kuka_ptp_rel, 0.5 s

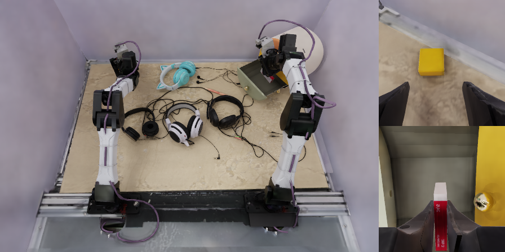R joints -7 129 118 -40 -15 -36, 571 -344 136, 63 19 -75, 50 -84 20, 14. L joints -3 149 115 14 -33 -11, 680 351 55, 81 50 -31, 52 -86 -2, 66. Camera -161 15 954, 48 0 -88, -1 -100 0

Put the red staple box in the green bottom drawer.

R: PTP_REL {A1 1.14, A2 5.34, A3 -0.70, A4 3.90, A5 1.85, A6 -0.06}
R: GRIP(0.4)
L: PTP_REL {A1 0.12, A2 0.02, A3 0.07, A4 0.13, A5 0.06, A6 0.05}
L: GRIP(65.8)
